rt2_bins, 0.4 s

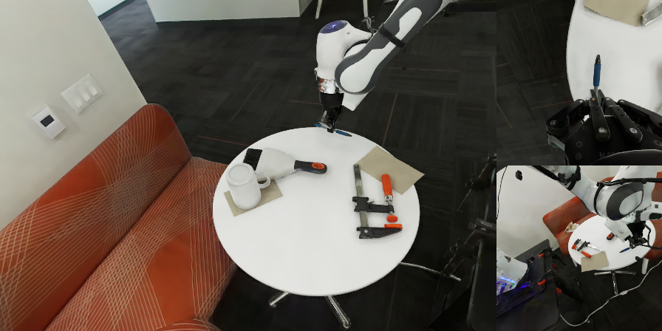R 627 -179 47, -1 -1 -100, 13 99 -2, 9. Camera 364 535 703, 49 -50 -72, -83 -53 -19

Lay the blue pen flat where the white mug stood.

0 128 128 119 129 128 129 255
